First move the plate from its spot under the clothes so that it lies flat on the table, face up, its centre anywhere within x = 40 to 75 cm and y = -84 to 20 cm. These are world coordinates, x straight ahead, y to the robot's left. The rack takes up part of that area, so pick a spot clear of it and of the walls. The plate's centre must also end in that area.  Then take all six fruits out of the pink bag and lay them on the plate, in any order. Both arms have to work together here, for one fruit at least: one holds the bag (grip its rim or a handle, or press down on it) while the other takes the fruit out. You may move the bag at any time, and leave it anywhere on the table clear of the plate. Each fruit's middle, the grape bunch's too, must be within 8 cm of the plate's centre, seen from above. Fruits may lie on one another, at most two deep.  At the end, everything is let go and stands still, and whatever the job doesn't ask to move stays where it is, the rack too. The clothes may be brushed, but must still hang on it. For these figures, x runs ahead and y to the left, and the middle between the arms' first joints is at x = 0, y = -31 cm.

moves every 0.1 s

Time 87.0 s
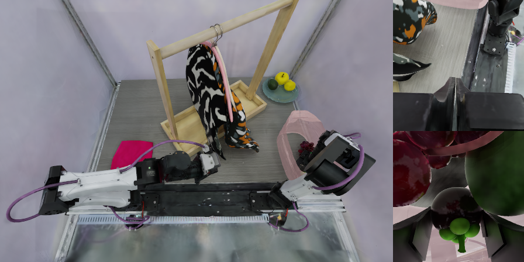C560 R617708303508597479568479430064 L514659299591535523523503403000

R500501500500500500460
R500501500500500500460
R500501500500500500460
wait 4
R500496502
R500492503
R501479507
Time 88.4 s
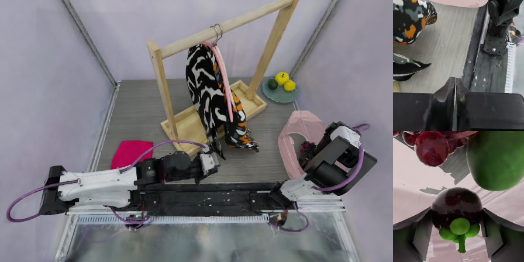C560 R620698307510597480569479430064 L514659299591535523523503403000

R489431510502502498490
R487429508502502498490
R485429506502502499490
R486429509506500495490
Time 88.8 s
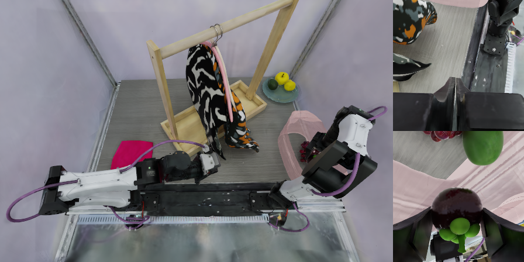C560 R620681312514598484568479430064 L514659299591535523523503403000

R487429511511498492490
R490437526517495488490
R494445540520492487490
R498463557520490489490
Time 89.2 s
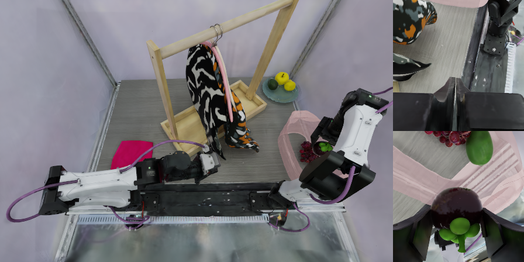C560 R619662322526596500571481432064 L514659299591535523523503403000

R503478570518489491490
R508489579517489493490
R510493586518489493490
R511490589520488493490
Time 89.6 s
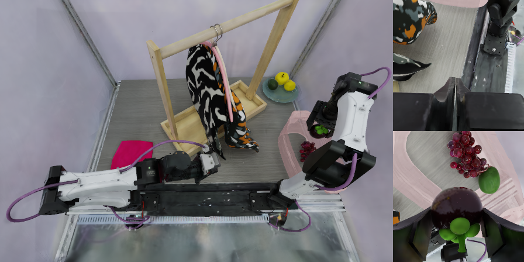C560 R622662342531594513578483440064 L514659299591535523523503403000

R510486590521487492490
R510483591522487492490
R510483592522486492490
R509483591521485492490
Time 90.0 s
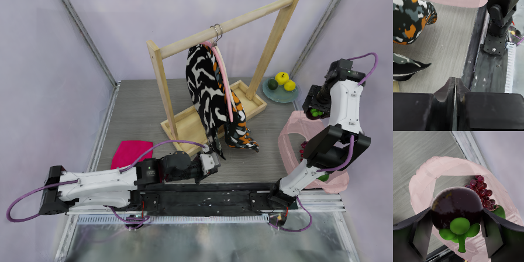C560 R626663366534589529584486447063 L514659299591535523523503403000

R509482592521484492490
R508482592522483492490
R506482592522483492490
R505490589521483492490
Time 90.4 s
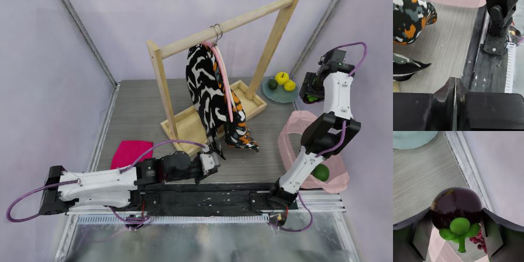C560 R631665391534583545589487457063 L514659299591535523523503403000

R504496587520484493490
R502509578516487495490
R501516571514491496490
R500523563512493497490
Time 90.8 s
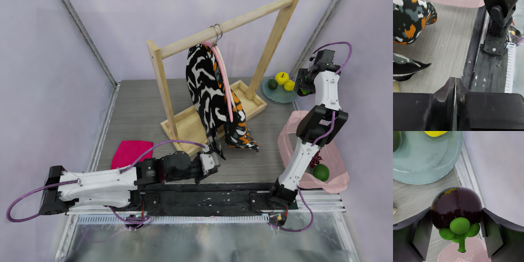C560 R634677410532578553592487464063 L514659299591535523523503403000

R498525558511494497490
R498521553512494497490
R499517550513495497490
R499513545514496496490
